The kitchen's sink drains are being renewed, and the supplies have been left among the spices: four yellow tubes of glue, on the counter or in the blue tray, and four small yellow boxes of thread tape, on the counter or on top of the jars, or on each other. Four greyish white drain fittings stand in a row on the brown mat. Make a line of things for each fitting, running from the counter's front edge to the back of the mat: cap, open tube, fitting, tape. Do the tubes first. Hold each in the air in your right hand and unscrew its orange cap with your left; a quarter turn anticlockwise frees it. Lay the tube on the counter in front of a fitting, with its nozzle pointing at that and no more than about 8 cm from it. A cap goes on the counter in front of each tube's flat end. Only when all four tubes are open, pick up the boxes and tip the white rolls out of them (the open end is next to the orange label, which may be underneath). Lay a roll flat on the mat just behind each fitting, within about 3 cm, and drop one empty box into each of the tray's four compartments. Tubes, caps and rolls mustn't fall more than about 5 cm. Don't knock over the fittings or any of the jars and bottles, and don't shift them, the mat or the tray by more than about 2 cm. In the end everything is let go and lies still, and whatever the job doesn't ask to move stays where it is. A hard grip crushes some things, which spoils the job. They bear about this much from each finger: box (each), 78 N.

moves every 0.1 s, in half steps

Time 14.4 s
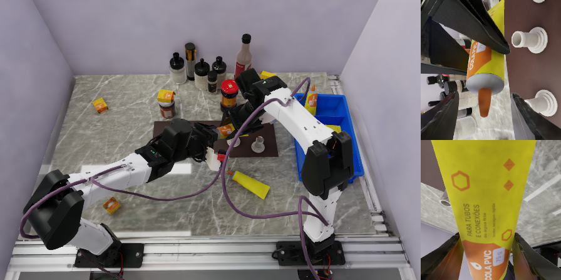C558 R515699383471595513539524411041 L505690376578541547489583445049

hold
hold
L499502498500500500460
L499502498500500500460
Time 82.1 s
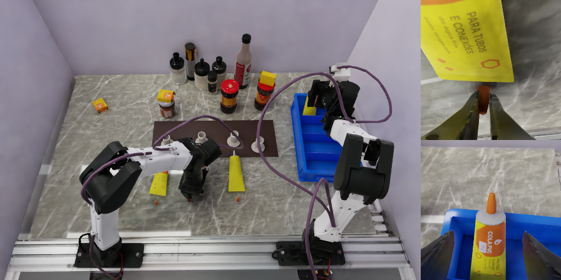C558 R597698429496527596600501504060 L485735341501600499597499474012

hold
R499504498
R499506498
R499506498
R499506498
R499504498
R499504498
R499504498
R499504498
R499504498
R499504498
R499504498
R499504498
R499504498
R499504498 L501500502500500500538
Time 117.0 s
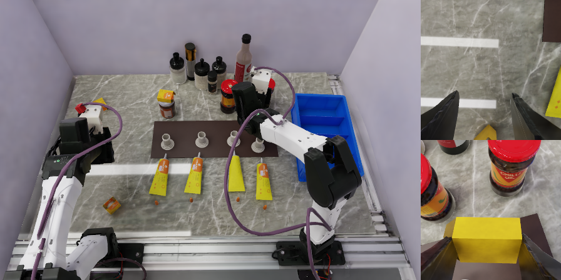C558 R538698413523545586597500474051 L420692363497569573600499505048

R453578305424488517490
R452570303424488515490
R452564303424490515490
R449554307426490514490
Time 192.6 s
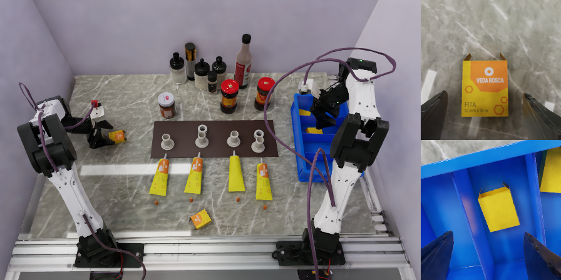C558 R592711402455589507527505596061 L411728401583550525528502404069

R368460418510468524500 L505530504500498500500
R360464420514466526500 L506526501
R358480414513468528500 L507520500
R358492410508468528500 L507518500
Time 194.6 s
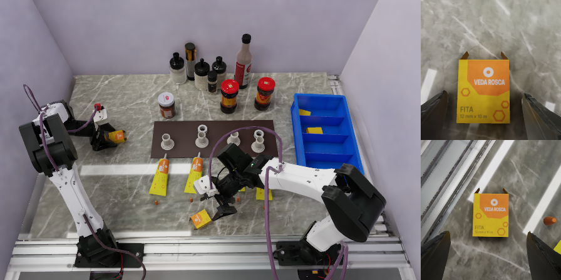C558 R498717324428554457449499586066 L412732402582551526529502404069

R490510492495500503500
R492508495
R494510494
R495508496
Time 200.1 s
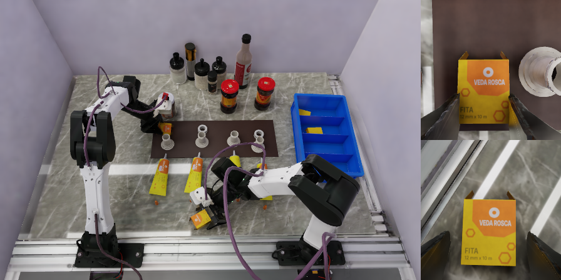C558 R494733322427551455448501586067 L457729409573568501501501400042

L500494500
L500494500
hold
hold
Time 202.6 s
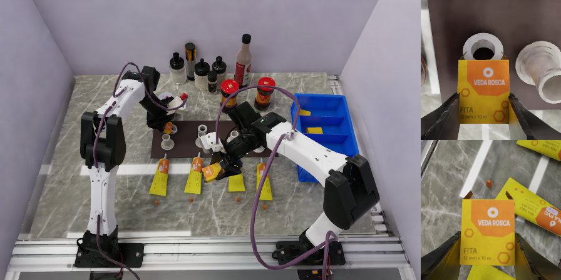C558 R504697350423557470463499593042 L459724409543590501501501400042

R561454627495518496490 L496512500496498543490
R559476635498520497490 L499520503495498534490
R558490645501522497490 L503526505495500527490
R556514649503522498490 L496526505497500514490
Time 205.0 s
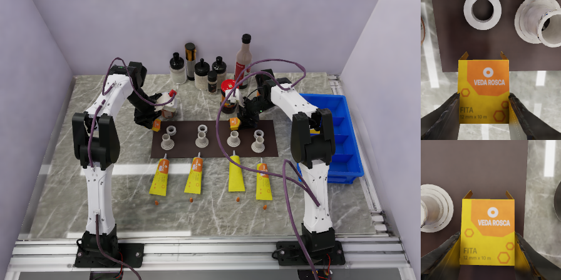C558 R526728413429570501497495600042 L449720409542591500500500400042

R500506496 L500494504
hold
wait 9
R503502498500500493490
R508506497498502482490
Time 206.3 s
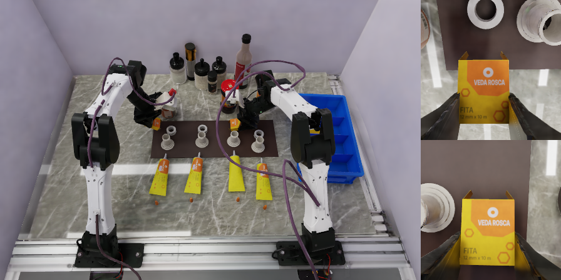C558 R527729412430571501497496600042 L449719409542591501500501400042

R510506496498502475490
R507504496497502469490
R503496501500502469490
R502490503501502471490
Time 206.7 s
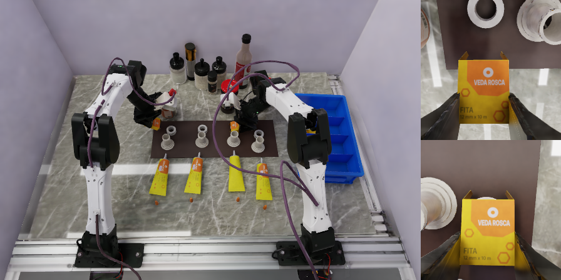C558 R527730411439579500496497600042 L448719409542591501500501400042

R507488503501504471490
R508488505501504471490
R508490502501504471490
R508490502499504472490
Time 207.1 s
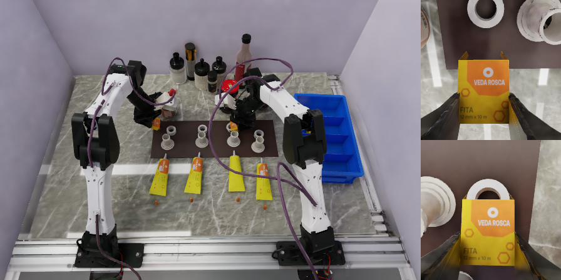C558 R526729412449586501496497600042 L448719409542591501500501400042

R509492499499504472490
R510492501498504471490
R511492498500504469490
R512492500500504469490
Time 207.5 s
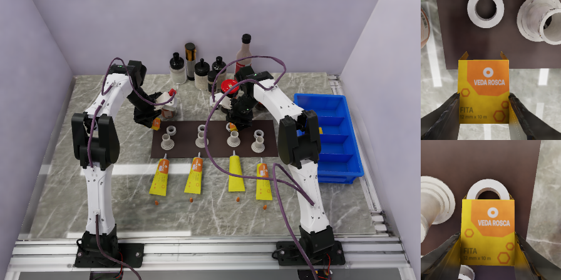C558 R526729412459591501496497600042 L448719409542591501500501400042

R514494496500504469490
R515494498500504469490
R512494500501502476490
R508494505501502483490
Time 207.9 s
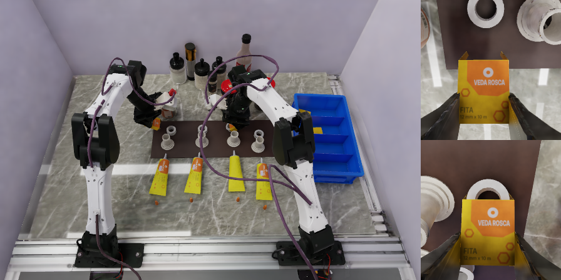C558 R525728412468595502495496600042 L448719409542591501500501400042

R511492507502500492490
R514490508503500501490
R523488507502498506490
R529484505502498511490
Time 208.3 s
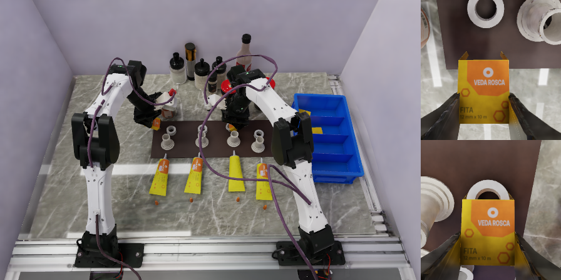C558 R525728412468595501495497600042 L448719409542591501500501400042

R539480502501498513490
R548476501501498513490
R552470503503498512490
R552468503505498511490
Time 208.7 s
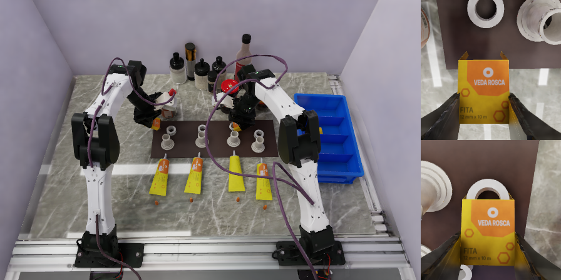C558 R530728413460592500496498600042 L448719409542591501500501400042

R552452500504498507490
R556434498505500504490
R539436499507498503490
R527436497507498503490
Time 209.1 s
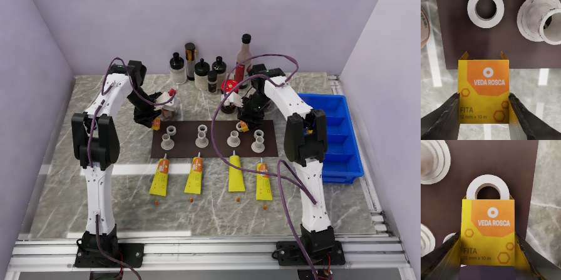C558 R537728412459591499498500600042 L448719409542591501500501400042

R512438500509496504490
R501438502511496503490
R502438503511496503490
R500438504512496504490
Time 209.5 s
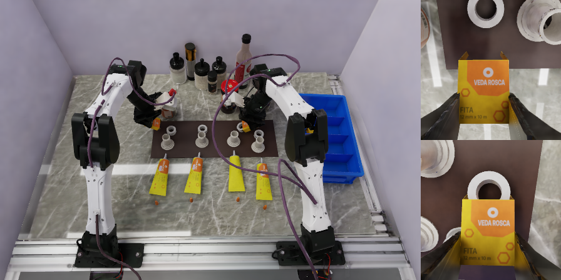C558 R537727412459591498497501600042 L448719409542591501500501400042

R500442507512496504490
R500456507511498503490
R500478504
hold
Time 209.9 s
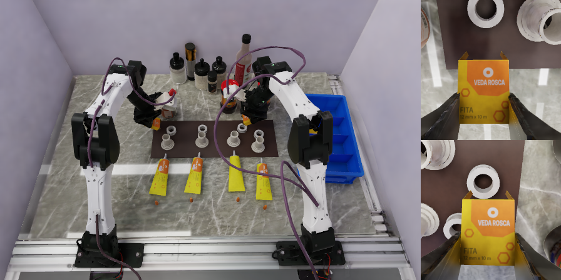C558 R537718413458591504495494600042 L448719409542591501500501400042

R502516499
R502518499
R500516500
R502516499
R502516499
R502516499
R502516499
R501516497
R501516497
R501514497
R501510497
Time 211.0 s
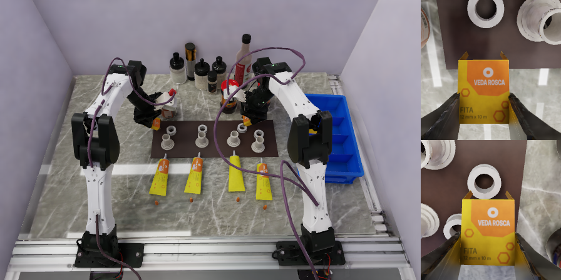C558 R537720413458591502496495600042 L448719409542591501500501400042

R499504498
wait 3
R511506495495502496490
R522514493490506492490
R522522501493506493490
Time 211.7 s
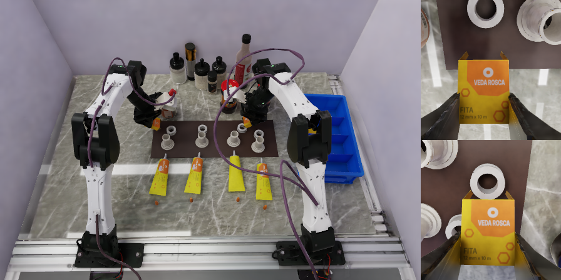C558 R538722412459591500496498600042 L448719409542591501500501400042

R520524509497506495490
R515522512501504494490
R511524507502504496490
R509522504
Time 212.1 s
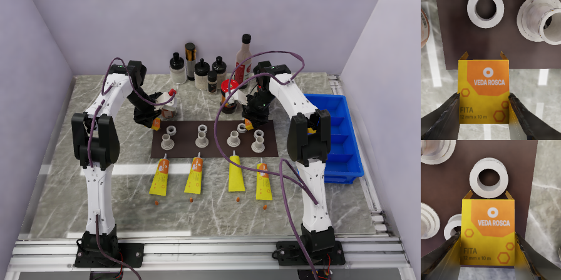C558 R540725412460591498497501600042 L448719409542591501500501400042

R508518502
R507504507
R505500508
R506500506
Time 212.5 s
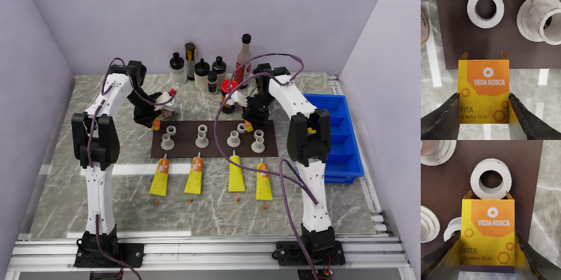C558 R540727412460592498497501600042 L448719409542591501500501400042

R506500506
R507502503
R506500501
R504500500
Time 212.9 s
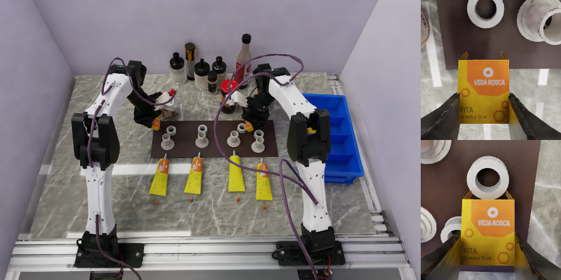C558 R541727412461592499498501600042 L448719409542591501500501400042

R503496501
R500496500
R500496500
R500496500
R500494500
R500494500
R500494500
R500494500
R498494501
R498494501
R498496501
R498494501
R498494501
R498496501
R498496501
R498496501
R492498503
R485500502
R478500502
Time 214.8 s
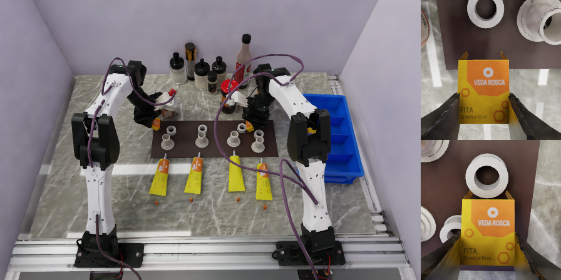C558 R541728412461592499499501600042 L448719409542591501500501400042

R472500501499502503490
R468500501
R462500503
R458500505
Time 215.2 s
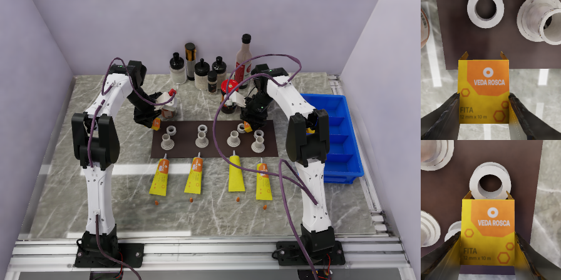C558 R539727411461592499500501600042 L448719409542591501500501400042

R459500507
R457504506502498503490
R455510504
R463512505
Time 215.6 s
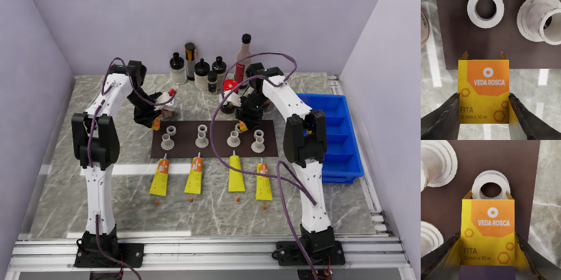C558 R534726411461592500499500600042 L448719409542591501500501400042

R471514506
R481516507
R486518509
R486518509
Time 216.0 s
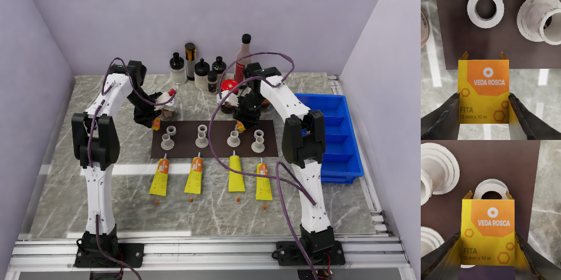C558 R532725411460592500499499600042 L448719409542591501500501400042

R486518509
R489518505
R493518500
R494510499
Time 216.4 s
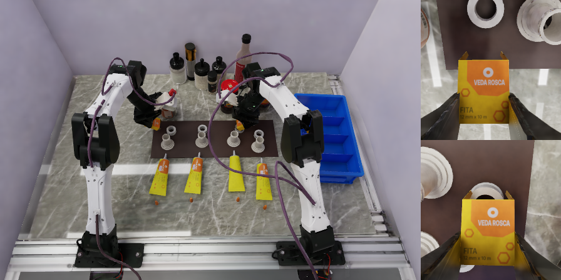C558 R532726413460592500500499600042 L448719409542591501500501400042

R494510499
R496510498
R496510498
R498510497
R498510497
R502498492494500499490
R507488489493500500490
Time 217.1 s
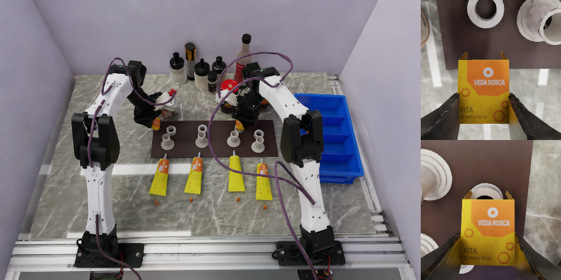C558 R531726413460592500500499600042 L448719409542591501500501400042

R515480493493502500490
R525472498496504500490
R538474507498508501490
R545474514503510501490
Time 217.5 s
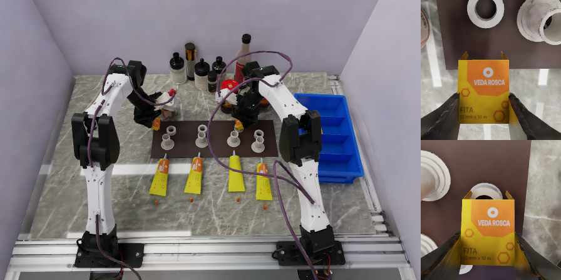C558 R532726414460591499500501600042 L448719409542591501500501400042

R547482518504510500490
R542490518506510501490
R531502509503506501490
R525514498499504498490
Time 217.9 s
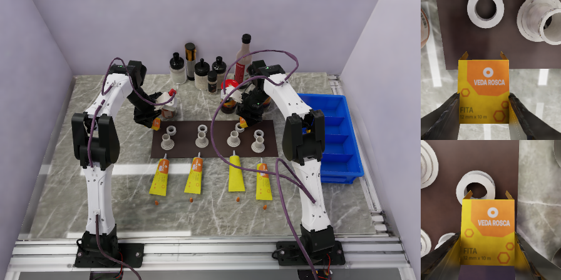C558 R535726415458591501504500600042 L448719409542591501500501400042

R524512497
R524512497
R523512495500502493490
R523512495500502493490
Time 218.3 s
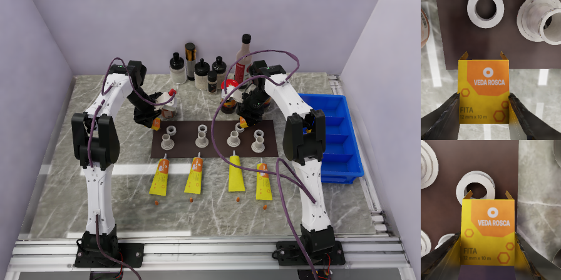C558 R535726415457590501504500600042 L448719409542591501500501400042

R523512495500502493490
R524512497498504494490
R524512497498502494490
R524510497498502494490
R518500491497502495490
R513490487492502495490
R515478486493498497490
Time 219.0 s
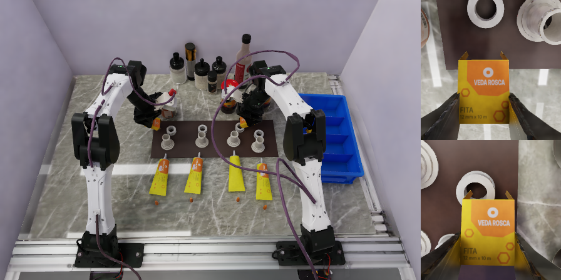C558 R535726415457590501504500600042 L448719409542591501500501400042

R514464484493492497490
R528460485497482499490
R538456485501470502490
R542462492504476502490
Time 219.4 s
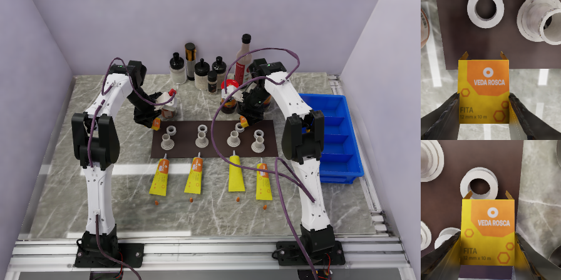C558 R536724415457590497496501600042 L448719409542591501500501400042

R544472503504486502490
R536486505504494502490
R525496506506496501490
R515502502
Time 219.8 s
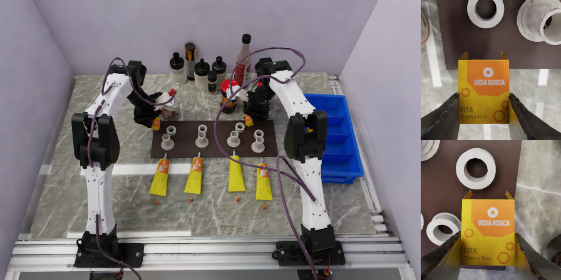C558 R540725416457590497493501600042 L448719409542591501500501400042

R512508497
R513508494501498502490
R512504493
R511492495
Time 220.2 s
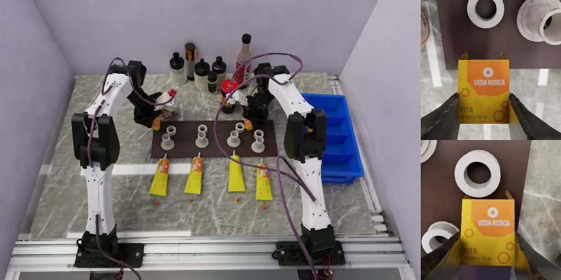C558 R540730415457590495493502600042 L448719409542591501500501400042

R511486495
R511484495
R513484494
R513484494
R513484494
R513484494
R513484494
R511476488499498498490
R507466481
R505466485499496498490
R502462492502496499490
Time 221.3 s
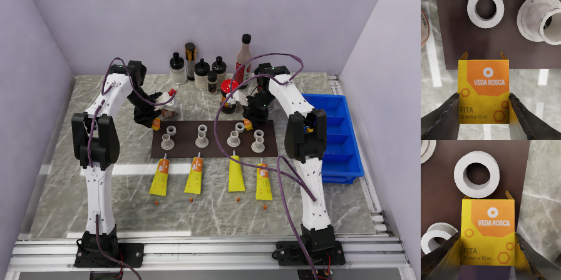C558 R540730415456590496492501600042 L448719409542591501500501400042

R503466493504496500490
R505470497
R505476497
R504480495
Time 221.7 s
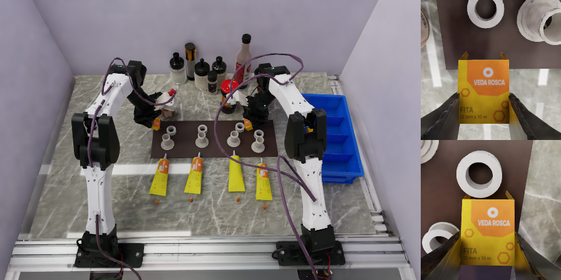C558 R540730415457590495492502600042 L448719409542591501500501400042

R506480494
R506480491
R505480492
R505480492
